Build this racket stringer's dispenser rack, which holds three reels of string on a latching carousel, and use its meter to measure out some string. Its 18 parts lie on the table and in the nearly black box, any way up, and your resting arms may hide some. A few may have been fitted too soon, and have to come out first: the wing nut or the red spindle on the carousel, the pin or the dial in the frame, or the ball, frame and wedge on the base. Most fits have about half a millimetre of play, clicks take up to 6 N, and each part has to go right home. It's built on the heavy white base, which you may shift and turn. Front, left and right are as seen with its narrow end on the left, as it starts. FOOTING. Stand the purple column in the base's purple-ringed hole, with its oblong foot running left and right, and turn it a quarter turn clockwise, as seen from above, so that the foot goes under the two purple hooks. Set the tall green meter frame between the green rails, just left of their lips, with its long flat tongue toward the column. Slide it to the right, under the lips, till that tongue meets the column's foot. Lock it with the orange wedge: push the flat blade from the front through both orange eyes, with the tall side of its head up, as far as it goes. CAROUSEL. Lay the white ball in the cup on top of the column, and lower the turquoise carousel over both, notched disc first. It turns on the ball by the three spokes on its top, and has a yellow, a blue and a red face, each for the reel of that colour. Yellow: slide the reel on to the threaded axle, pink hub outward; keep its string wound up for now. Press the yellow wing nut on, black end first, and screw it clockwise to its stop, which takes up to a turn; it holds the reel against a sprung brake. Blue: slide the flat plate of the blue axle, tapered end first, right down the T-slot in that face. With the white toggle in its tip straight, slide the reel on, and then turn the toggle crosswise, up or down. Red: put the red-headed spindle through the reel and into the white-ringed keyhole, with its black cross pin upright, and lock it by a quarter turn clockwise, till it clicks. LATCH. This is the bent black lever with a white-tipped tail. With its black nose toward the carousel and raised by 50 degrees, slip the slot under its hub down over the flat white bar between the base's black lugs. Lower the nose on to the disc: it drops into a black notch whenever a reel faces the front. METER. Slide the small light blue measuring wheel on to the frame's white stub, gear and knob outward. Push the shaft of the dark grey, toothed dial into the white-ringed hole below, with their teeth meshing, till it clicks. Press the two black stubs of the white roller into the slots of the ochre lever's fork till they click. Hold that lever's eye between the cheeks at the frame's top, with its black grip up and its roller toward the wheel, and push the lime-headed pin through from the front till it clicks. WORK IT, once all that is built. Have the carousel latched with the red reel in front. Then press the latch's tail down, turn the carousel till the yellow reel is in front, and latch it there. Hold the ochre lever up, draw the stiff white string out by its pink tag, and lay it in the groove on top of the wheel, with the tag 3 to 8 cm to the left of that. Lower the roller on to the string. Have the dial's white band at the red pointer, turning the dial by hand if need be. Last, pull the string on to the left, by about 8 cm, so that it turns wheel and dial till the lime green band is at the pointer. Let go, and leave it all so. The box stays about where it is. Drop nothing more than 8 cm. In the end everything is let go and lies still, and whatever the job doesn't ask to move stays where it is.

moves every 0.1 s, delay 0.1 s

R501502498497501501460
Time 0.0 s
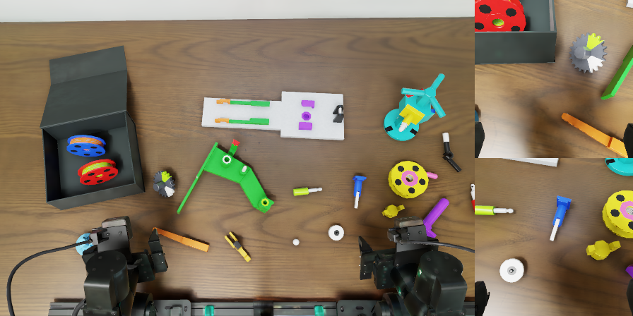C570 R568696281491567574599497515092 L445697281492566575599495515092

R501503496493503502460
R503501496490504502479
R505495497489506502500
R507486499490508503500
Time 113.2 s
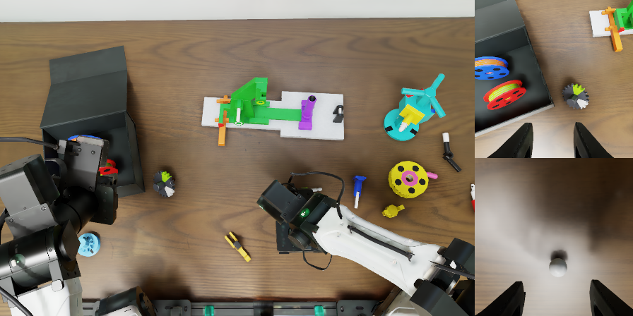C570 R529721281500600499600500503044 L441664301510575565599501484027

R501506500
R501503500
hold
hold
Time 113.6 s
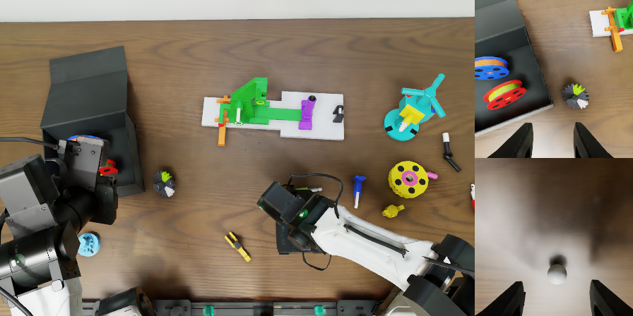C570 R529723281501600499600499503044 L441664301510575565599501484027

hold
R501503501
R501506501
R501509500
R501509500
R502508500
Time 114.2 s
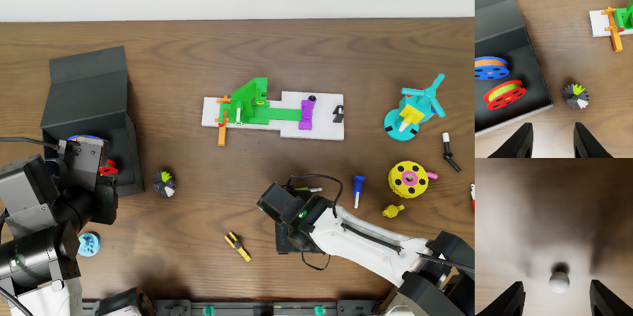C570 R529725281500600500600500503044 L441664301510575565599501484027

R502504500
R502502500
hold
hold
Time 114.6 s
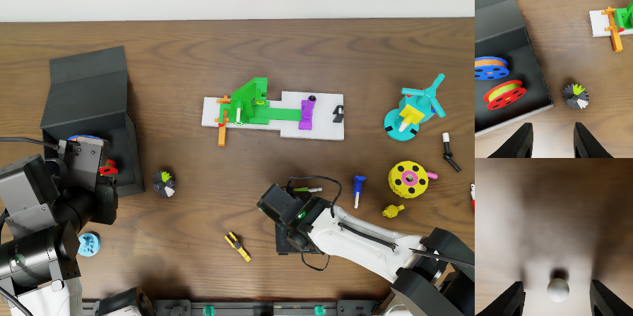C570 R529727281500600499600500502044 L441664301510575565599501484027

R501500501501500500460
R501500501501500500460
R501500501501500500480
R500499501501500500488
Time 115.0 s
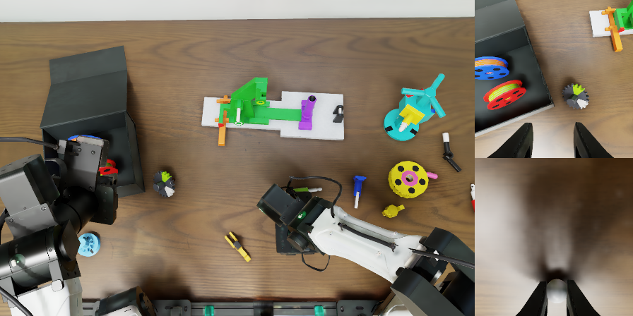C570 R529727281500600499600500502013 L441664301510575565599501484027

R500499501501500500488
R500499501501500500488
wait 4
R494482506502500502490
R488465511504500505490
R486451524508500504490
R483445537512499504490
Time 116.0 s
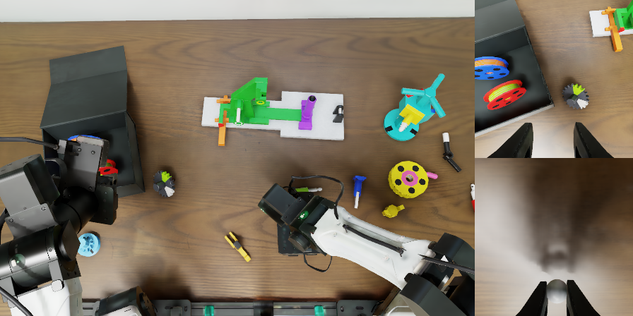C570 R530724280502600498600498502013 L441664301510575565599501484027

R487457545512499501490
R490469548511498499490
R492478543509498497490
R495483542508497496490
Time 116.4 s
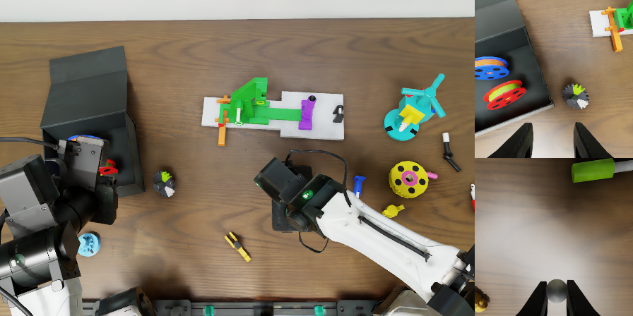C570 R526710293499599511600501501013 L441664301510575565599501484027

R497482543508497496490
R497481545509498496490
R498480545509498496490
R500481546508498495490
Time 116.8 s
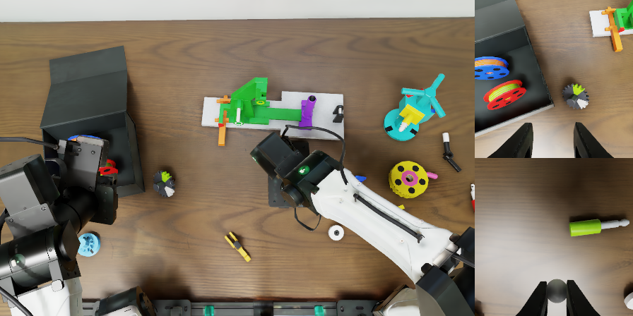C570 R525706304501598518600499501013 L441664301510575565599501484027

R502481545508498495490
R504483546508497494490
R506484546507497494490
R506487541506498494490
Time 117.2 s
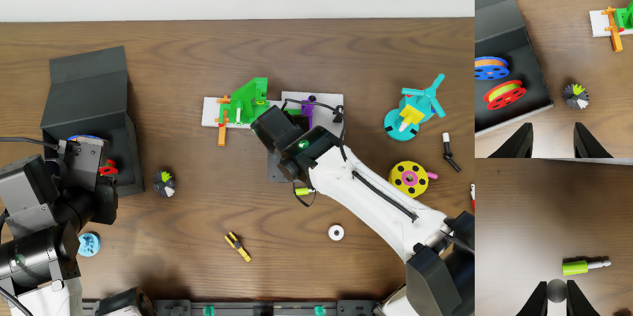C570 R526701317505596526600494500013 L441664301510575565599501484027

R508487541506498494490
R509487542506498493490
R509487540505498494490
R511488541505498493490
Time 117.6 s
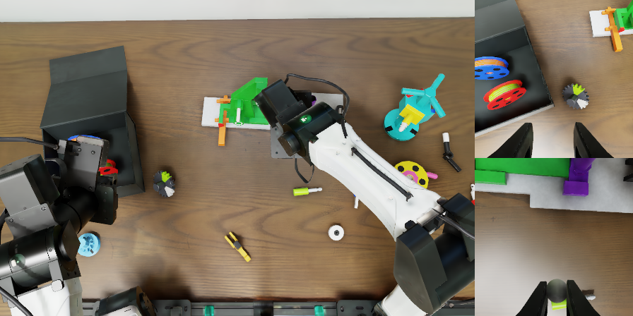C570 R528698330510594532599490500013 L441664301510575565599501484027

R513488542505498493490
R513489540505499493490
R514491538505499493490
R514492535504499493490
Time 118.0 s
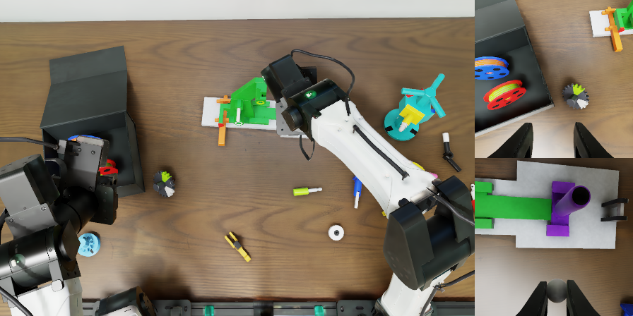C570 R532695342515591538599484498013 L441664301510575565599501484027

R513492533504499494490
R511493530504499494490
R508494523503499495490
R505500518502499496490
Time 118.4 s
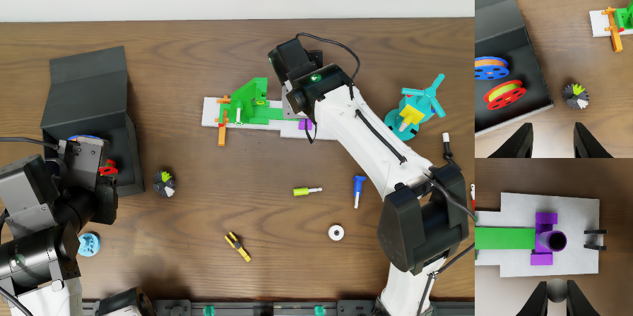C570 R537693352521589541598478497013 L441664301510575565599501484027

R503504514502499498490
R502506513
R502507510
R503511508499499497490
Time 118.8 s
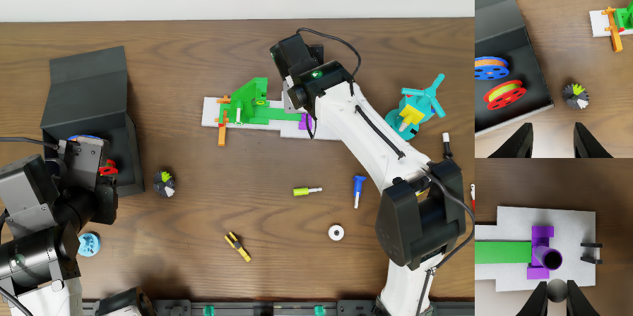C570 R538693356522587544597478496013 L441664301510575565599501484027

R503514507499500497490
R504514506499500497490
R503511505
R504510502498499498490
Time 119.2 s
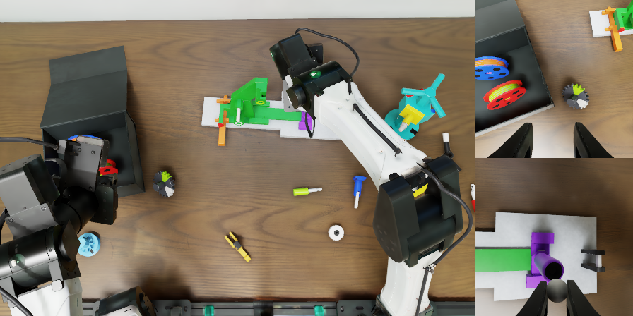C570 R538695357523586545597477496013 L441664301510575565599501484027

R503509502498499498490
R503509501498499498490
R502508501
R502508501
